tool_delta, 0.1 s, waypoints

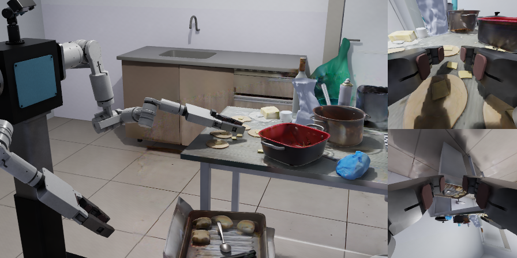R -290 797 1234, 61 74 30, -36 -8 93, 57. L 227 692 1913, 94 32 10, 10 3 -99, 54. Base. Head 20 57. Camera 734, 0 34 94, 100 0 0

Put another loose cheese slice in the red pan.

R499500500500500499499 L494501501500500500507 B500500500 E500499
